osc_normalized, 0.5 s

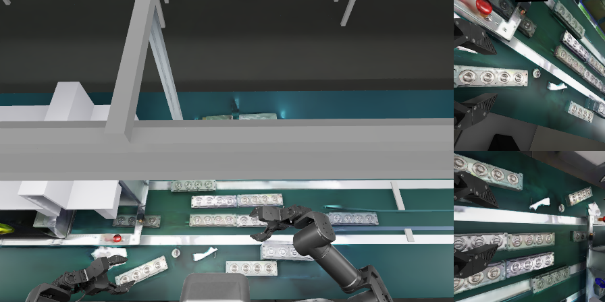R 355 -132 103, 1 57 -82, 100 0 1, 75. L 187 338 102, 27 -48 -83, -89 -45 -3, 78. Camera 54 -39 1281, 48 1 -88, 0 -100 -1

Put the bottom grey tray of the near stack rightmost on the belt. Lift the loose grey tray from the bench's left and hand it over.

[-0.731, 0.027, -0.146, -0.021, -0.005, -0.014, -0.44, -0.037, 0.023, -0.314, 0.050, 0.056, -0.091, -0.45]
